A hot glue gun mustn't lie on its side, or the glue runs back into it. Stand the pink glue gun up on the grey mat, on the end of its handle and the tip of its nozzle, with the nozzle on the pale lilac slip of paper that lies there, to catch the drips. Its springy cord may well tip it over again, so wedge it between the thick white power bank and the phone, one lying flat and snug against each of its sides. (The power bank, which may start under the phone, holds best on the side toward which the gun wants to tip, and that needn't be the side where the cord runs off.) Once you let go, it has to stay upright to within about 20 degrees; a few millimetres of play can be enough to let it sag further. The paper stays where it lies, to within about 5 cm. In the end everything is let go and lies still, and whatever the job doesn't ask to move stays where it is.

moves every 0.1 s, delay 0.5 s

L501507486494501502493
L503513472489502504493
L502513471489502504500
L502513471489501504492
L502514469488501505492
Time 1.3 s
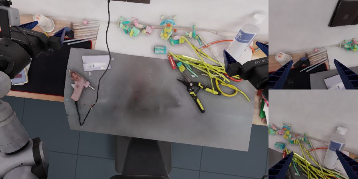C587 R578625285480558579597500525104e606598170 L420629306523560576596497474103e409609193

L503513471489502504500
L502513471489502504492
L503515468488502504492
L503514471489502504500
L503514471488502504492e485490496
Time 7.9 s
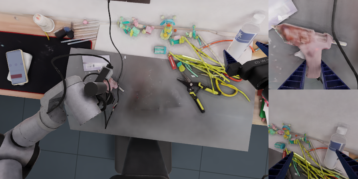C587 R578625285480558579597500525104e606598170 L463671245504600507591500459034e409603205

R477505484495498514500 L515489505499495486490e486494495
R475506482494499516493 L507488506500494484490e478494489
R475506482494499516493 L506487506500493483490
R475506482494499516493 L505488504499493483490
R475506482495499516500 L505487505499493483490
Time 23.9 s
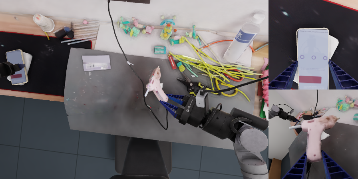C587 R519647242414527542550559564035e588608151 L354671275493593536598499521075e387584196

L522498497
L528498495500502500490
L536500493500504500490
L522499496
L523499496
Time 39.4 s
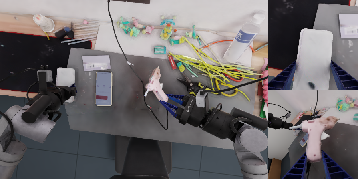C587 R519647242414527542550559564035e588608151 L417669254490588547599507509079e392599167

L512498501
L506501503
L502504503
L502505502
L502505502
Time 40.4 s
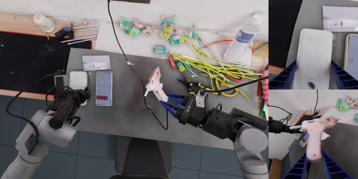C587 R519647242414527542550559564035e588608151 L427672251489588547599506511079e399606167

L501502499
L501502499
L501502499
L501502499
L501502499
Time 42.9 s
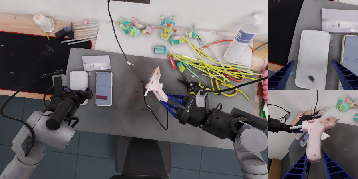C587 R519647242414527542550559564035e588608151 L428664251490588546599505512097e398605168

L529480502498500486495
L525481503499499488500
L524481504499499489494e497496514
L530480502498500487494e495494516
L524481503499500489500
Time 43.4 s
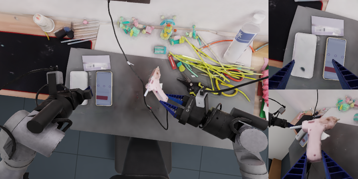C587 R519647242414527543550559564035e587609151 L438654251504590543599490512092e397605174

R487500500500502502490 L524481502498500488495
R473500500499503505490 L529479502497500487495
R471499498498502505490 L524482503498499489500e497495512
R472499499498503504490 L525482502499499488495e494493510
R471498499498503505490e479507494 L525482501498500488495
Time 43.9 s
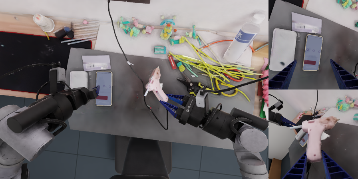C587 R519647242414527542550559564035e586610150 L451645251523589538594470514084e397604179

R472498498498502505490 L523482502498500489500
R485499499499502502490 L514489502499500494500
R487500499499501502490 L512491502500500495495
R486499500499501503490 L514490500499500493495e497497504
R486499500e501500501 L513490501499499494500e496496504
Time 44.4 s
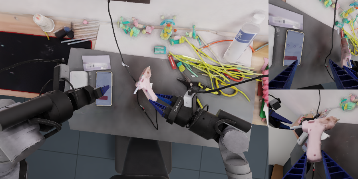C587 R505647242414521547548565559035e579612149 L465636250543584533585450516076e398604184

R489500500500501501490e505499502 L509493501499499496500
R490500498500501501490 L509493500499500496500
R492499499 L508494501500500496500
R493499500499500501490 L507495501500500497500
R493499500499501502490 L507495500499500497500
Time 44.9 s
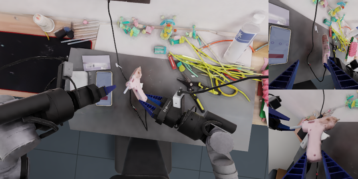C587 R498647243415519549547568556035e573614148 L472631251551580532579442518071e399604187

R493499500e505499503 L507495500499500497500
R494500499e508499504 L506495500500500497500
R496500499 L504496500
R498500500 L502497500
L502498500
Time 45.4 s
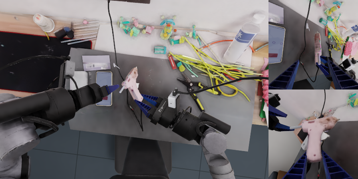C587 R494647242415517550547569555035e574614148 L475629251555578530576438519071e399604188

L502498500
L502498500
L502498500
L501499500
hold
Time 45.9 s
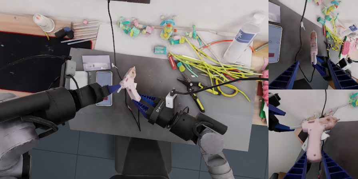C587 R493647242415517550547570554035e575614149 L476628251557576530575437519071e401605188

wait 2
L509511505500500500493
L516522509500500500493
L514521506
L511518506499500500491
L511516507500500500491
L510515505500500500495
L507511504
L506509504500500501490
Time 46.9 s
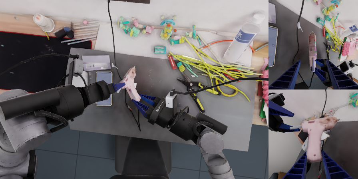C587 R493647242415517550546570555035e575614149 L481634253558576530574436519065e404607188

L505508504500501501490
L504507502500501500494
L503506503
L504507502
L504506502
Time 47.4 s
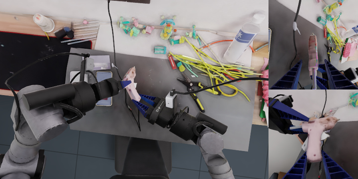C587 R493647242415517550546570555035e575614149 L486640256557576531574436520052e408610189

L503505502
L501503502500500501460
L500502501500500501460
L499501501500500500469
L500501500500500500478
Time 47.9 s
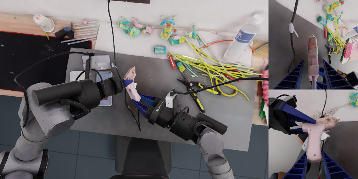C587 R493647242415517550546570555035e575614149 L488643257558576530574436519047e409611190

L500501500500500500478
L500500500500500500478
hold
hold
hold
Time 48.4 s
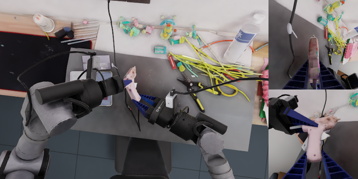C587 R493647242415517550547570555035e575614149 L489644257558576530574436519023e410611190

hold
R500499500500500500514
R500499500
R500500500
R500501499500500500490
R500501499500500500489
R500501500500500500493
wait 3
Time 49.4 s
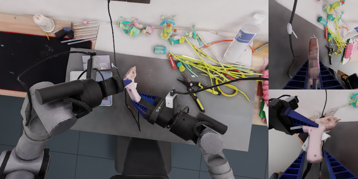C587 R493647242415517550546570555043e575614149 L489644257558576530574436519023e410611190

R507498496500500500519
R514497492500500500519
R523497488500500499511
R528496485501499499500
R520499491503497497500 L490498499503500498490
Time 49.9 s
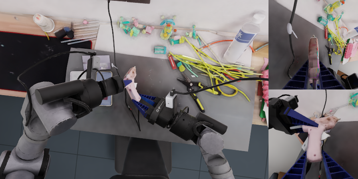C587 R493647242415517550546570555037e576613148 L489644257558576530574436519023e410611190

R510503497504495495500 L481496497507501496490
R501504501505494495506 L470496496509501494490
R497506504505494494506 L466495495510501493490
R495505504504494495500 L466496497508500494490
R494504503504494495500 L467502498506501494490
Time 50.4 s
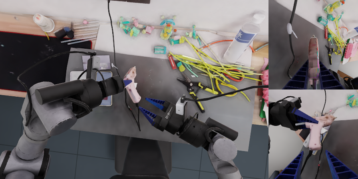C587 R502645236414517549546568557055e580610145 L488643257559574531573434517023e408610186

R494506503505494494500 L464507501505501494490
R495504503504495496500 L470509501503500496490
R496504503504494496506 L473513504501500497490
R495506503505494495506 L472518505499501497490
R495505504504495495500e498504512 L472518505498501498490
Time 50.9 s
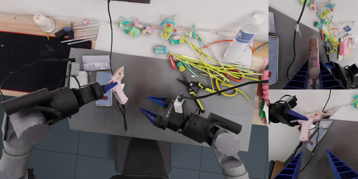C587 R500648238411522541545559567060e583611150 L473641255570560540564423503023e400607171

R495505503504494495500 L474517506499501497490
R495504505505494496500 L472520507499501497490
R496505504504495496500 L474519506498501497490
R495506504504494494506 L475518506
R493506504506492493506 L473519507498502499490
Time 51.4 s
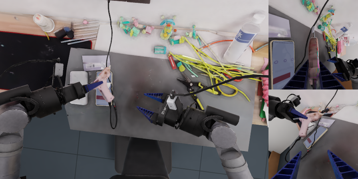C587 R498650239410527533543550575065e584613157 L459648257574554539559419500023e398605168

R496503503504495496500 L482513504
R496505503504495496500 L492505503498500508490
R494508504505492494500 L497502500498501515490
R493507505506491493507 L500499500499502517490
R493507506507492493507 L501500499498502518490
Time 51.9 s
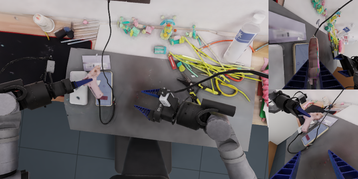C587 R495653241409533525538539584070e584614165 L445658260578552535556417500023e398605174

R493507505507492493506 L502499499499502519490
R493507505506492493500e503496525 L502498500499503519490
R492507505506491493505e503495526 L502498500498503518490
R493508506507491492500 L501498500498502519490
R493507506507492493505 L502499499499503519490
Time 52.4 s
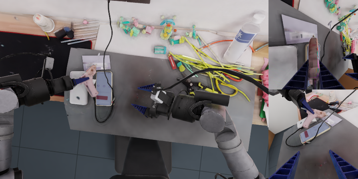C587 R491656243410541517530528591076e584614174 L442661261562571533575433503023e394602177

R492506505506492494500 L503499499499504518490e506502521
R492506505506492494505 L502500500498503517490e509503522
R494505505505493495500e499494521 L504499501498503514490
R495504503504495496500e502493519 L503500500499503511490
R499503503502497497500 L501500500500501506490
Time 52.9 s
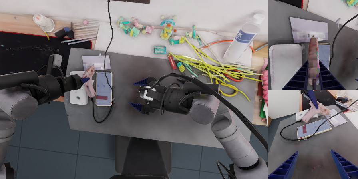C587 R488660246414551509518513597082e584613186 L442661261534589530593464503023e392598184

R498502502502497497500 L501500499499501506490
R498504503503497496500 L500500500499501509490
R496504503504496496500 L502500501499502510490
R496503503503496497500 L501500500499502509490
R498501502502497499500e502494511 L500500500500501505490
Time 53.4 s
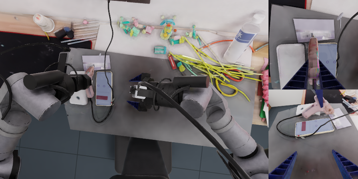C587 R485662247418557504508505600086e582611195 L443661261514595527599486500023e396599193

Re504495507 Le498496504
R502501501 Le497496503
hold
hold
hold
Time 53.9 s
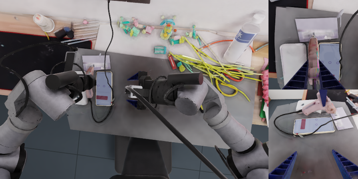C587 R483663249421561501502500600086e581610198 L443662261501597526600500498023e399599198

hold
R491509500 L496504500
R482519500 L493508500
R477522498 L492508499
R478522499 L492506500
R480515499e486499511 L494505500
R482509499e490496513 L496507499e497496501
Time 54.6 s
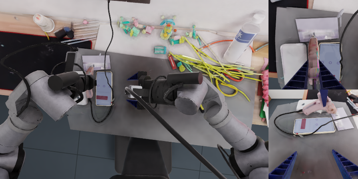C587 R482665249421562502502499600086e580610200 L443662261501596526600500498023e398598199

R485505500 L496506498e497495502
R484503499 L497504498
R487501499 L497504497499499501514
R489501499e495496510 L497504497499499501508
R490501500e497494511 L497504497499500500509
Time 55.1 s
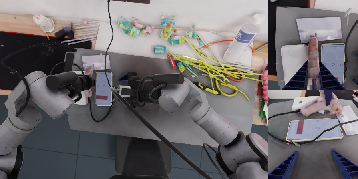C587 R471673249421561502502500600086e572611203 L441664262501596527600500497023e397598197

R493501500 L498502499
R493501499 L498501500
R492501499
R493501499 L499500500
R494501499e498495509
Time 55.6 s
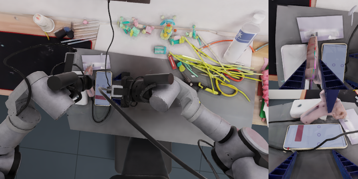C587 R465674249421561502502500600086e568611207 L440665261501596526600500498032e396597198

R494501499e498494510
R495501499
R497501499
R498500499
R498500499
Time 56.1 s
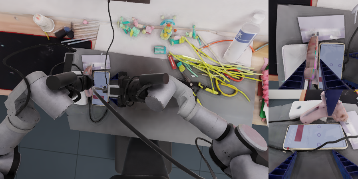C587 R461674249421561502502500600086e566610209 L439665261501597526600500498033e396597197

R498500499
R499500499
R499501498
R499501499
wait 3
L500500500500500500514
L500500500500500500514
L500500500500500500507
hold
hold
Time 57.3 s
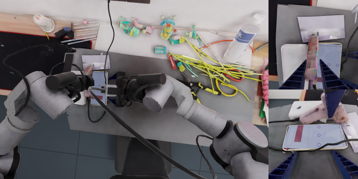C587 R460674250421562502502500600086e566608211 L439665261501597526600500498033e396597197

hold
L500500500500500500514
L500500500500500500514
L500500500500500500508
hold
hold
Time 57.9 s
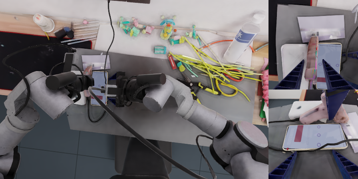C587 R460674250421561502502500600086e566608211 L439665261501597526600500498046e396597197

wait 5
R507498499 L500485496
R514496499 L500471492
R516497501 L500469494
R516493502 L501469494500500501507
R518490502 L501467493500500501507
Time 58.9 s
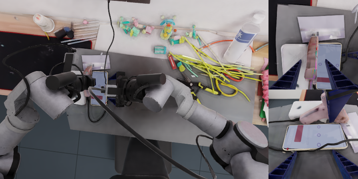C587 R460674250421561502502500600086e567608211 L439665261501597526600500498060e395596198

R518490502 L501469495e487475508
R521483502e524489503 L500465493e484468509
R526476502e529485503 L500457490
R521479503 L500473495
R513486502 L500492501e493482503
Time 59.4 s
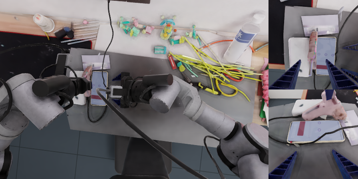C587 R467671249421562501501500600087e573607210 L439650257500597525600500498066e392590199

R510491501 Le492480502
R509493502
R507493501
R506494501
R506495502 Le495483502
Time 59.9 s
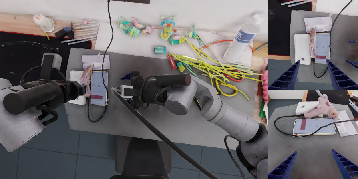C587 R477663249421561501501500600087e583602210 L439637253500597526600500498066e388580202

R506495502 Le494481502
R506495502
R505496502
R503498502
R502499501 Le497490500
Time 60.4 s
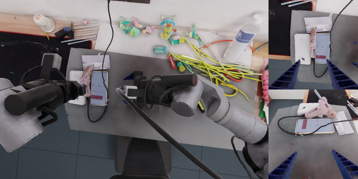C587 R480660248421561501501500600087e586601209 L440637253500597526600500498066e386576203

R502499501 Le497491500
R502499502
R502500502
hold
hold
